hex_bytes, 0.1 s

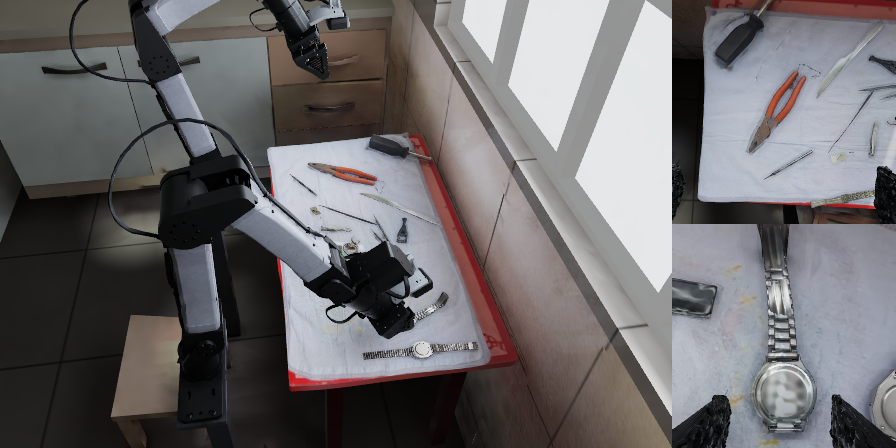R 128 853 629, 54 79 29, 47 1 -88, 50. L -29 571 1069, 47 88 7, 17 -1 -99, 94. Camera 884, 0 70 72, 100 -1 0

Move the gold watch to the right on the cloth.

8007637D785D7B776773F800800800800800800000
